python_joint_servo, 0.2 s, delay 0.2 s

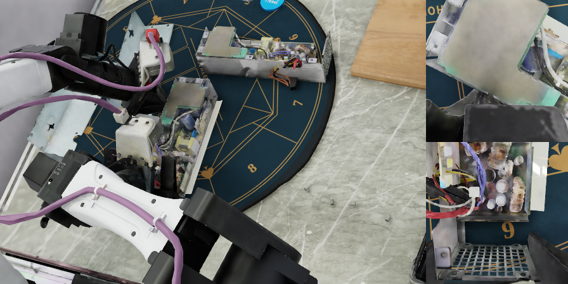R joints 70 143 126 -63 34 73, 238 161 33, 59 -4 -81, -9 -100 -2, 67. L joints -6 112 74 -29 36 55, 412 186 39, 26 -62 -74, -93 -37 -2, 0. Camera 5 -206 701, 42 36 -83, 19 -93 -31
right.servo_j([1.225, 2.493, 2.207, -1.093, 0.595, 1.270])
right.gripper.move(0.067)
left.servo_j([-0.103, 1.951, 1.296, -0.510, 0.623, 0.963])
left.gripper.move(0.000)

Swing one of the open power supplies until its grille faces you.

right.servo_j([1.241, 2.477, 2.175, -1.111, 0.578, 1.256])
right.gripper.move(0.055)
left.servo_j([-0.107, 1.952, 1.302, -0.526, 0.671, 0.963])
